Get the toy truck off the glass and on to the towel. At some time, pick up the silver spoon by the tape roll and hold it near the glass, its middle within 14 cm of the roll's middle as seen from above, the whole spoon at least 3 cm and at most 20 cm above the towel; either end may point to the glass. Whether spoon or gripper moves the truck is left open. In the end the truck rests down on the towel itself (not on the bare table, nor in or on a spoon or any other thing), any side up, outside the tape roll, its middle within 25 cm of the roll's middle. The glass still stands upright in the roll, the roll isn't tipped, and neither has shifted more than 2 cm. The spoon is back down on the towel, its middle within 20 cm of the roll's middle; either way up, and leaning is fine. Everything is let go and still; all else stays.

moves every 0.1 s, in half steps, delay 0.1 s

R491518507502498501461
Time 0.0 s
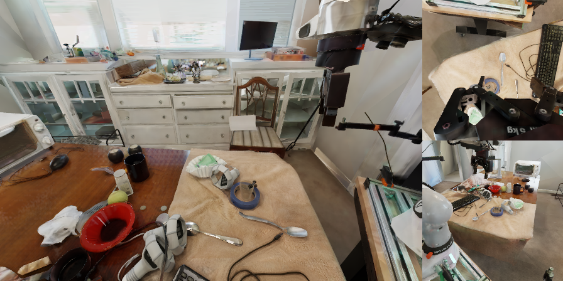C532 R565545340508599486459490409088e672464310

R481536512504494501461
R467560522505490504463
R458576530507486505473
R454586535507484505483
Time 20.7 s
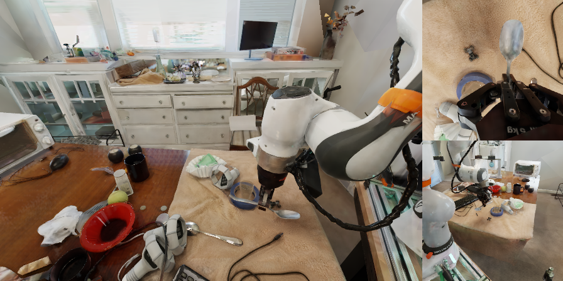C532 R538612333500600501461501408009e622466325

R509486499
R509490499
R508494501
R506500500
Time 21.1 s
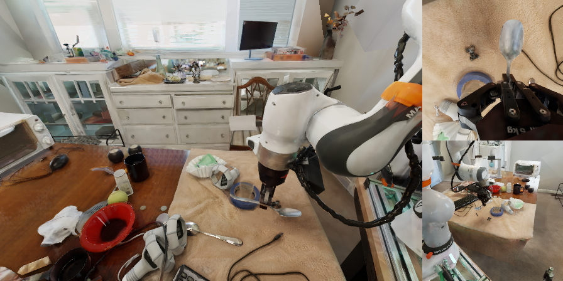C532 R538610333500600500463500407009e623465325

R504502499
hold
hold
hold
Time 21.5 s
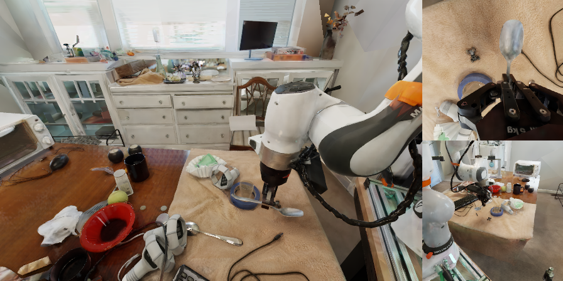C532 R540610333500600500463500407009e624465324

R496500501
R496500501
R496500501
R496500501
R496500501
R496500501
R496500501
R496500501
R496500501
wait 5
R515516493
R531528483
R543552479
R549572475
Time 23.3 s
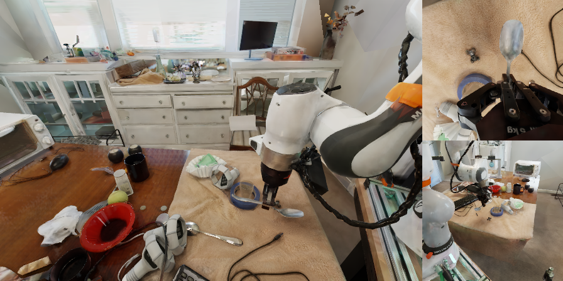C532 R540611333500600500463500407009e624465325

R537580479
R524584485
R512570489
R504558495
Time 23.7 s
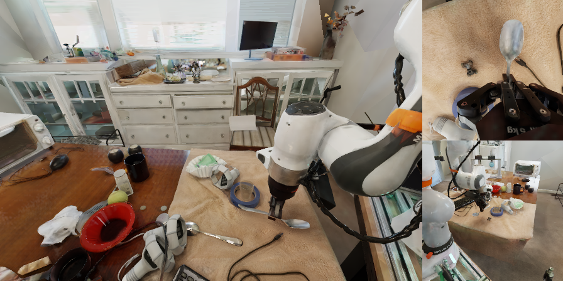C532 R546621330499600500464499407009e619467326

R503546497
R498538499
R496528499
R496520499
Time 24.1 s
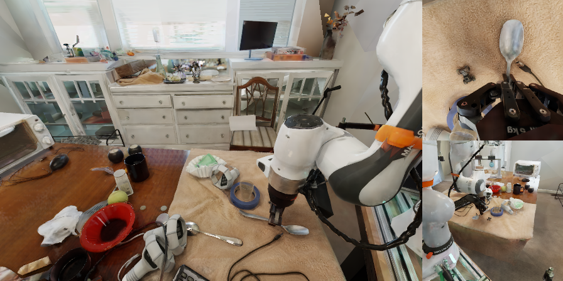C532 R546627330500600499464499407009e614470327

R496512499501502498527
R498510499503502499527
R498508499503502499526
R501508498503502499516
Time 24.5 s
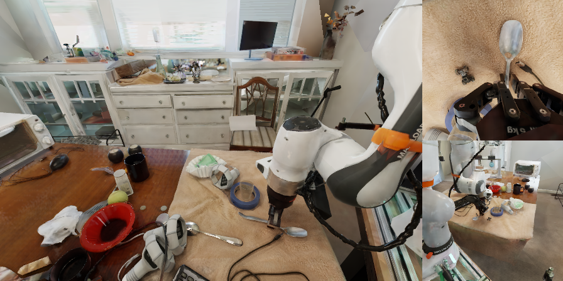C532 R546628330499600499463499407024e612470327

R501508498501502498507
R501506498
R500504500
hold
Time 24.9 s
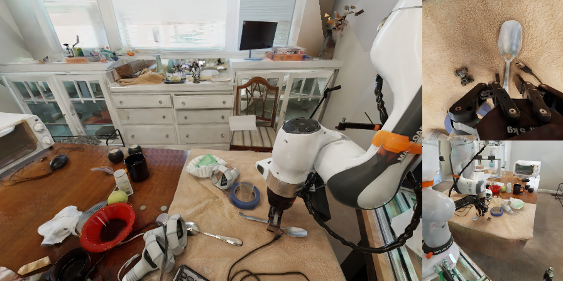C532 R546629330500600500462500407036e612471327

hold
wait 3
R500470500
R502442501
R507398498
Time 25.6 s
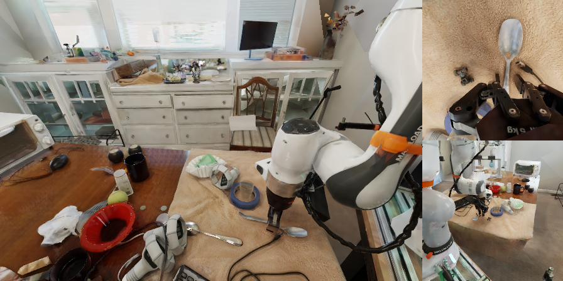C532 R546629330500600500462500407036e613470327

R517360495
R524354492
R532362494
R537406496
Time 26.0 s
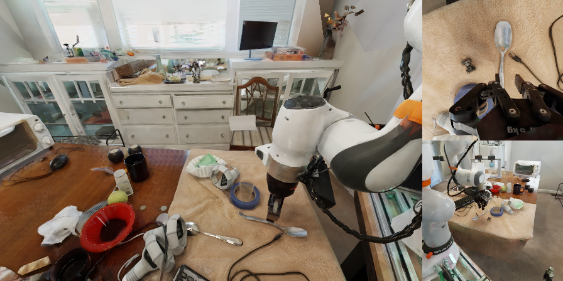C532 R544613329500600501461501408036e624465324

R537446498
R533478497
R527494497496496499500
R523498495497496497500
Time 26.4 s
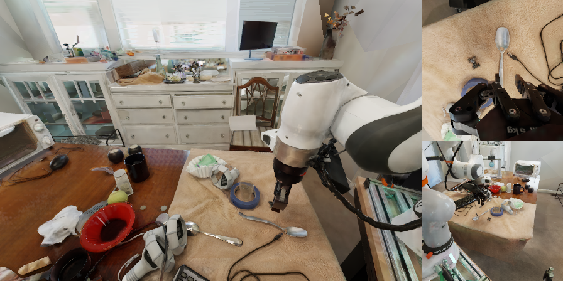C532 R546605330499600502461501408036e634462321

R518496496496496499500
R515494499
R510492501
R508492503
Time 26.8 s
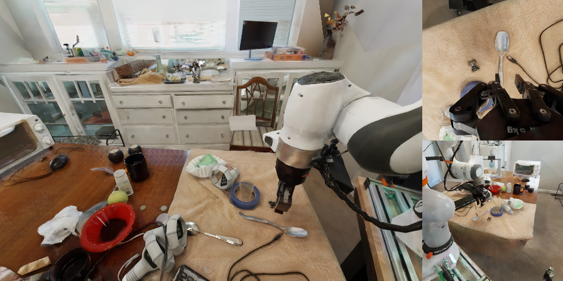C532 R548605329500600500462500408036e635462321

R504496501
hold
hold
hold
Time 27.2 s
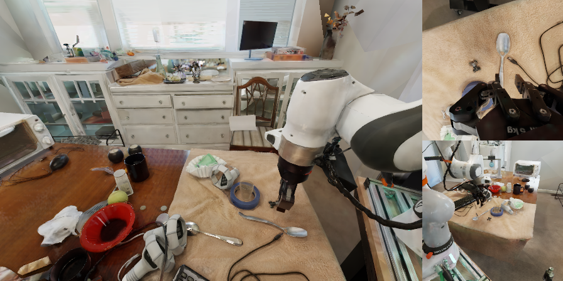C532 R549604329500600500463500407036e637462320

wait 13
R496500501
R496498501
R496498501
hold
hold
